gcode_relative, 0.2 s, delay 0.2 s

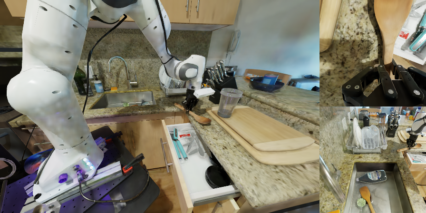R 595 -143 15, -2 1 -100, -97 25 2, 21. Camera 33 -436 370, 62 64 -46, 72 -70 0

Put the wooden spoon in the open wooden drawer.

G91 G1 X0.1 Y-0.3 Z21.5 A0.2 B0.1 C0.0 S0.0
